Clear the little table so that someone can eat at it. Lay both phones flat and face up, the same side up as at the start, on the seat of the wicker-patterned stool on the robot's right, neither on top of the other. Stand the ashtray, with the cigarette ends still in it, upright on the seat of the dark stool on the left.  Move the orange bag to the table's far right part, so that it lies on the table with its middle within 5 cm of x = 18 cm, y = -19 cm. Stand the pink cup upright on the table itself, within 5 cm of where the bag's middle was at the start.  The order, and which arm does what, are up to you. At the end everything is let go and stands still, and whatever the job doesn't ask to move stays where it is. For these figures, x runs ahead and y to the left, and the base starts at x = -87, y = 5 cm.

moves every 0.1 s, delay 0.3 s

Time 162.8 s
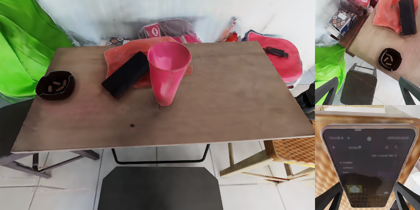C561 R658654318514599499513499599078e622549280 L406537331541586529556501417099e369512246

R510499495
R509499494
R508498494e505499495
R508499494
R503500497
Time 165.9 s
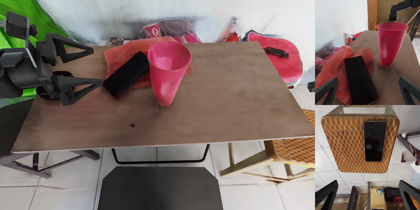C561 R653608312518598493516504599097e641521256 L471562308591520537537504407099e369524246

R487439504503498500500 L517488484501505495500
R491457501 L512487485501504496500
R495469501 L512487485501504497500
R494484500 L512488485501505497500
R498493501 L512488485501505497500
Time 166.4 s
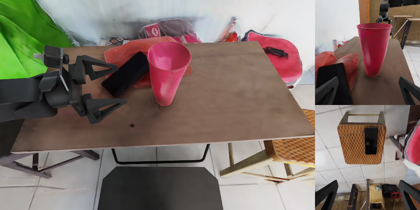C561 R645576314516599498515500599097e643510249 L482567301594511531531500405099e372535253

R498496501 L509492490501503498500
R498496501 L507494493
R498496501 L504497495
R497496502 L502498498
R498497502
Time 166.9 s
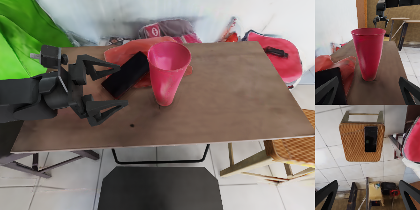C561 R644571313516599498515500599097e643506248 L484565298596509528528501404099e372535253

R499497501
R499498501
R499498501
hold
hold
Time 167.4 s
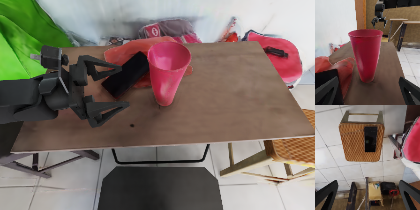C561 R644570314517599498514500599097e643506248 L484564298596508527527501404099e372536254

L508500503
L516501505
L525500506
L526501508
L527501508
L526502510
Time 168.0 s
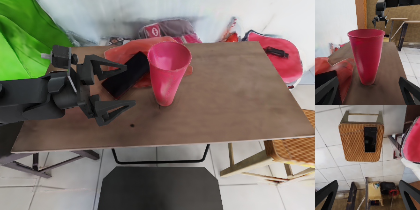C561 R644570314517599498514499599097e643506248 L489565299596509528528501404099e374539257

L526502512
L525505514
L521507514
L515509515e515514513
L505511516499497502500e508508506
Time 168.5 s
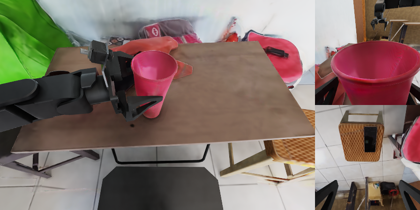C561 R644570314517599498514499599097e643506248 L503564301596506526526501403099e383549268

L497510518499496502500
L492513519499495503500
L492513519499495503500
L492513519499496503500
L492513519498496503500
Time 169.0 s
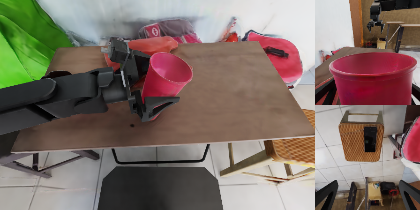C561 R644570314517599498514499599097e643506248 L511563300597505523523501403099e388554273

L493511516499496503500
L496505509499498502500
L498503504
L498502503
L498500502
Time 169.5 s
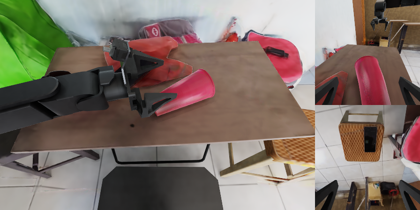C561 R644570314517599498514499599097e643506248 L510565304596507526526500403099e388554273

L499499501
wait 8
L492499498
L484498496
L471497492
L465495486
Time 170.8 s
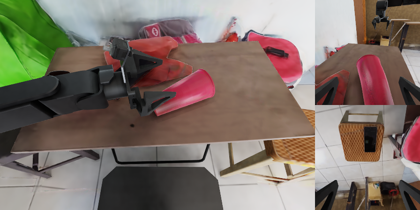C561 R644570314517599498514499599097e643506248 L509566304596508526527500404099e387553272

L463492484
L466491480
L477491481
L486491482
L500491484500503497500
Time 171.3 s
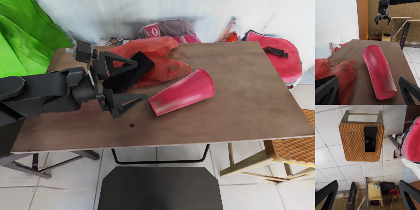C561 R644570314517599498514499599097e643506248 L491567304595510529529501404099e377543261

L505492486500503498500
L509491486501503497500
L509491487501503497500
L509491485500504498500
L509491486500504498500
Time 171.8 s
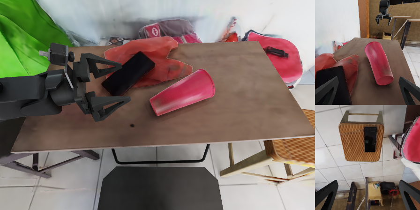C561 R644570314517599498514499599097e643506248 L484567302595510530530501405099e373537255

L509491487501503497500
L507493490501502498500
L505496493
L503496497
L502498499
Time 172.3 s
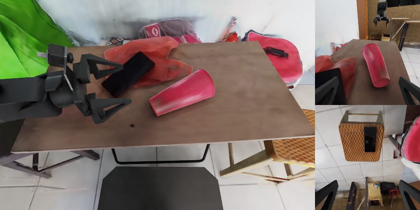C561 R644570314517599498514499599097e643506248 L485565300595509528528500404099e373537254

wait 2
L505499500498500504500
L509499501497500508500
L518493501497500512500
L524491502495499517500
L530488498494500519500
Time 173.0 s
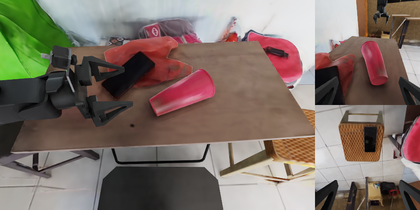C561 R644570314517599498514499599097e643506248 L486567299595515529529500404099e373538256

L532488497494501520500
L534488496493502520500
L533491497492501521500
L533493497492501522500e554499563
L533494498492501522500e560491561
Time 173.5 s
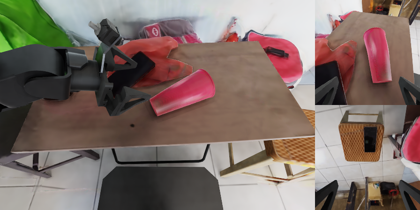C561 R644570314517599498514499599097e643506248 L495566302579553531536500407099e382539271

L534493501491501521500
L530496507491499523500
L528499517491495524500
L527502522489493525500e565447533
L526500524490492523500e560444524
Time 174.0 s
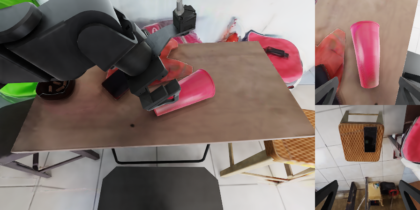C561 R644570314517599498514499599097e643506248 L509563298549585519535501406099e409534299

L522497529494491522500
L518500523494492516500
L514503520496492511500e531470503
L506500520499493506500e515477500
L503498520502494503500
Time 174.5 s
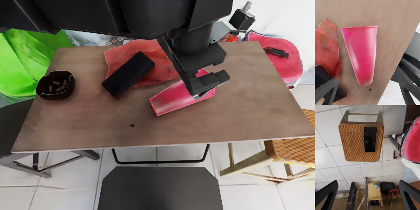C561 R644570314517599498514499599097e643506248 L520563299512599505537500407099e437514312

L502501516500494501500
L502502514500495501500
L502501515500495501500
L502501515500495501500
L502501510500496501500
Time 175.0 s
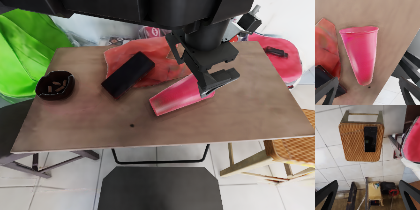C561 R644570314517599498514499599097e643506248 L521563300505600503539501408099e444507313

L501501505
L501500502
L500499502
hold
hold
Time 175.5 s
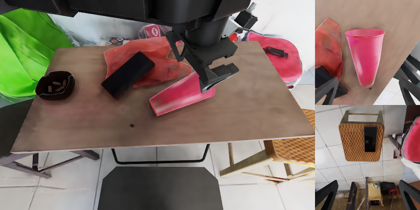C561 R644570314517599498514499599097e643506248 L522563303504600503543501410099e444507313

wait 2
L502507502
L503515503500502500500
L503522502
L501526500e507496501
L501526499e508491500
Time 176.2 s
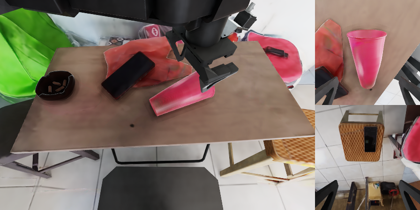C561 R644570314517599498514499599097e643506248 L522564305504600504543502410099e445507313

L497521503
L499521502
L499524499e507503501
L500524497e508501501
L498519499
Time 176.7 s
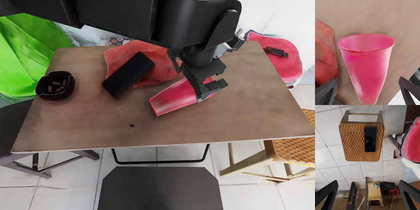C561 R644570314517599498514499599097e643506248 L523576305504600504542502409099e448508313

L500508501
L499503500
hold
hold
L500501499499500500494
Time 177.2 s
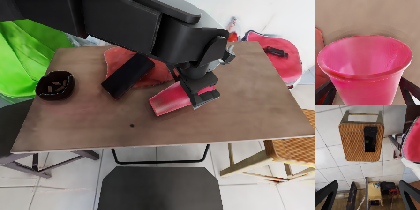C561 R644570314517599498514499599097e643506248 L523585305503600503542501409099e450510314

L500500499499500500494
L500500500500500500488
L500499500500500500488
L500499500500500500488
L500499500500500500488
L500499500500500500488
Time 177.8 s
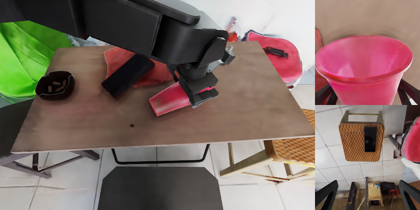C561 R644570314517599498514499599097e643506248 L523585305503600503542501409085e450510314

L500499500500500500488
L500499500500500500494
L500499500500500500494
L500499500500500500494
L500499500500500500504
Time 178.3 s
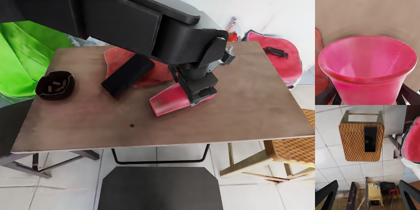C561 R644570314517599498514499599097e643506248 L523585305503600503542501409075e450510314

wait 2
L500489500
L500479500
L499462501501500499500
L499446503502501497500
L480448505506501489500e457461486
L460458508509499483500e427474479
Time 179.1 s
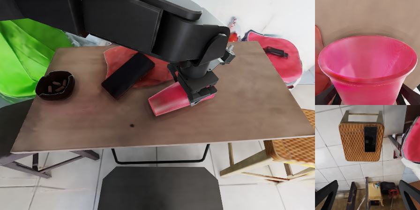C561 R644570314517599498514499599097e643506248 L523582305502600501542500409075e448508313

L437473503510499482500
L440484497511502479500
L439492490509503479500
L440492491509502479500
L441490493510500479500e417529428
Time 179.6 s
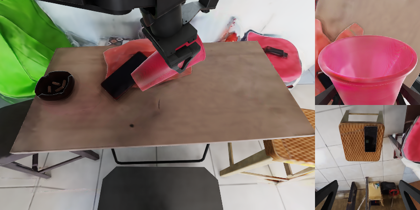C561 R644570314517599498514499599097e643506248 L509563316526595517548503412075e422499303

L443489496511499479500e430527422
L445489496510499479500
L443487502512498480500
L440487511512495480500
L432491521511492480500
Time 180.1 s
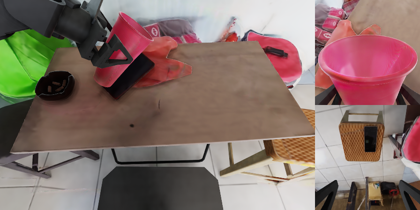C561 R644570314517599498514499599097e643506248 L480559319560573533547500412075e382511274

L430491523512492481500
L429491523511491481500
L434492522510491483500
L438494520510492486500
L452494515508494490500
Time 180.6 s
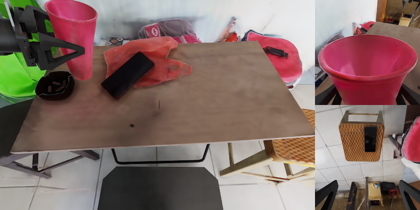C561 R644570314517599498514499599097e643506248 L455553322583534544547500412075e369514246

L462496512504494493500
L478496506503496497500
L487498503501497500500
L494496499
L494495500
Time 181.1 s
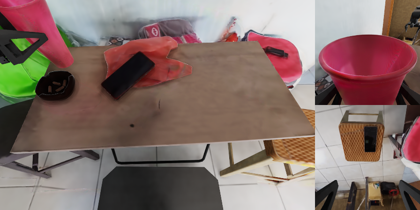C561 R644570314517599498514499599097e643506248 L436551329585508552552499415075e368514241

L494495500
L494496500
L495496500
L497496500
L498497500
L499498500
L499498500
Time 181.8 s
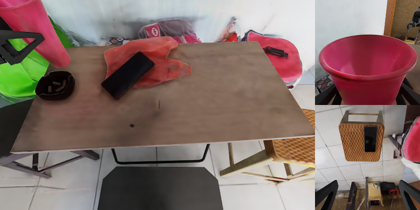C561 R644570314517599498514499599097e643505248 L434551329584508553554500416075e367514241

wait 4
R489500500500498500500
R478500501501496500500
R458500501501492501500
R445500500501490502500
R437501499500487502500
R430501501500486502500
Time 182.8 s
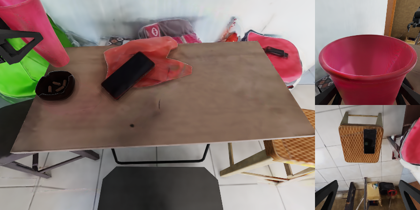C561 R638570314516599500512498599097e643505249 L433551329584508554554500416075e367514240

R428500503500485502500e487486526
R428500501500485502500e485486530
R432499500501486501500
R430501498500486502500
R431502498500486502500
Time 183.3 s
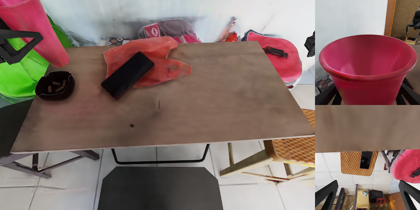C561 R608571316512599505495496600097e639502256 L433551329584508554554500416075e367514240

R430503498499486502500
R430503498499487503500
R430501499500487503500
R430502498499487503500e458492543
R430502498499486503500e454493542
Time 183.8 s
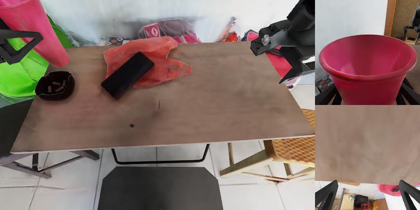C561 R575571317508599509476493597097e628498273 L433551329584508554554500416075e367514240

R433501500500487501500
R433502500500488502500
R432502501499489503500
R432502504499490504500
R432501505500490504500
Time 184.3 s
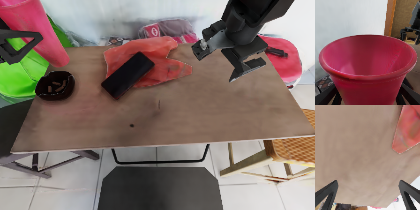C561 R541571318502599511456491589097e607495293 L433551329584508554554500416075e367514240

R432501505500490503500
R431501506500490503500
R431501507499491504500
R436502507499492503500
R440501507500493503500
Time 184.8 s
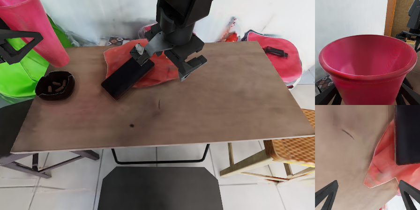C561 R508571318495599510439489579097e580496307 L433551329584508554554500416075e367514240

R454500506500496503500e462515505
R467500505499498502500e474515503
R483502503
R492501505
R496500502
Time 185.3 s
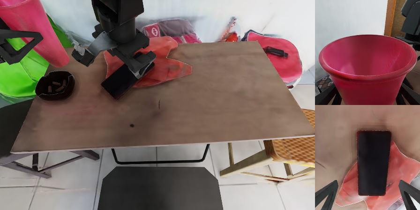C561 R481571319490599508428487568097e556499311 L433551329584508554554500416075e367514240

R496500501
R496500501
R497500500
R497501500
hold
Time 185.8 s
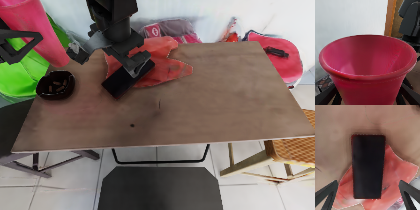C561 R479572320490599507428487569097e554501312 L433551329584508554554500416075e367514240

hold
hold
hold
hold
R503507502
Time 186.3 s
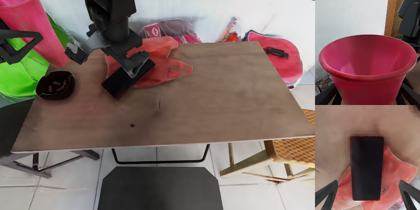C561 R478572320489599507429487569097e553503312 L433551329584508554554500416075e367514240

R505515504
R506524504499502500500
R506527507
R506522506
R506517506
R506512507
R506512506
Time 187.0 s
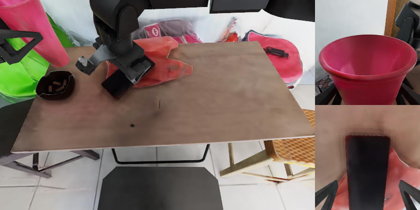C561 R478581322489599508428487568097e553509313 L433551329584508554554500416075e367514240

R505508504
R504503502
R504500502
R504500502
R504500502
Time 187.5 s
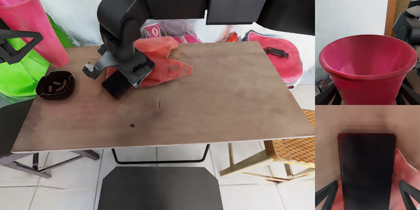C561 R478586323489599508429486569097e554514313 L433551329584508554554500416075e367514240

R504500502
R504499502
R503499502
R503499503
R502499502
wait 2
R501500501500500499464
R501500500500500499464
R500500499500500500478
R499499499500500500488
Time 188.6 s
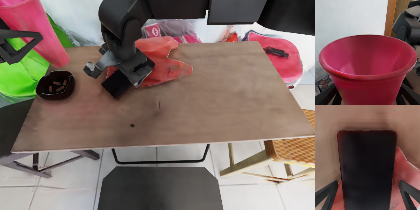C561 R479586324489599508429487569090e554514313 L433551329584508554554500416075e367514240

R500499499500499500488
R500499498500499500488
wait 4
R500488500
R500477500
R514464501501502500490
R528457502501503501490
R550472502500505501490
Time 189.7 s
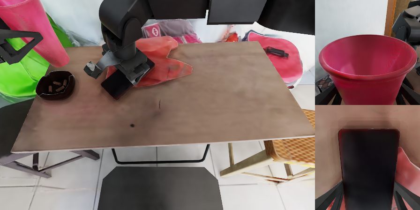C561 R479585323489599506429488570074e556513313 L433551329584508554554500416075e367514240

R562488500499507501490
R566497494498506501490
R565497492497506501490e566505484
R563497492497506501490e563506479
R562497493497507502490
